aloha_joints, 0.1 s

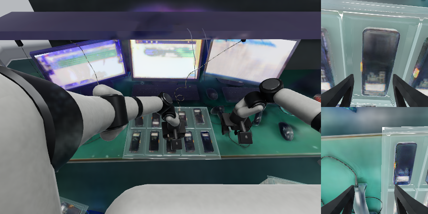R joints -27 46 -31 -89 -69 -69 -57, 466 -243 124, 0 0 -100, 1 100 0, 52. L joints -46 1 -70 -44 -63 -38 -49, 489 1 42, 0 1 -100, -7 100 1, 51. Torso joints 709. Base. Camera 63 61 695, 70 0 -72, 0 -100 0
[-0.796, 0.020, -1.223, -0.768, -1.098, -0.666, -0.850, 0.57, -0.477, 0.806, -0.536, -1.555, -1.203, -1.213, -0.995, 0.58, 0.709, 0.000, 0.000, 0.000]

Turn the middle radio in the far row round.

[-0.796, 0.020, -1.223, -0.768, -1.098, -0.666, -0.850, 0.58, -0.477, 0.806, -0.536, -1.555, -1.203, -1.213, -0.995, 0.58, 0.709, 0.010, 0.000, 0.000]
